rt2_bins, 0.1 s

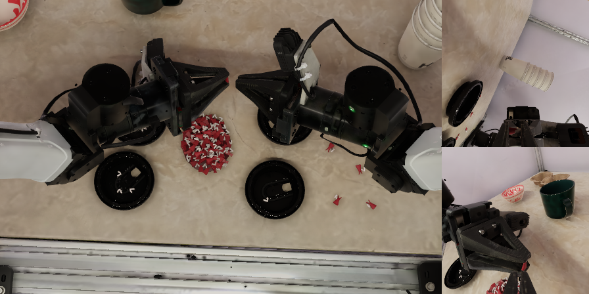R 276 -42 120, 41 89 -22, 81 -46 -36, 5. L 291 -5 103, 41 -89 -20, 42 -1 91, 13. Camera 1 6 860, 24 -2 -97, -1 -100 1

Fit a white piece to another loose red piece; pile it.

0 128 129 128 128 128 128 250 128 128 129 128 128 128 231
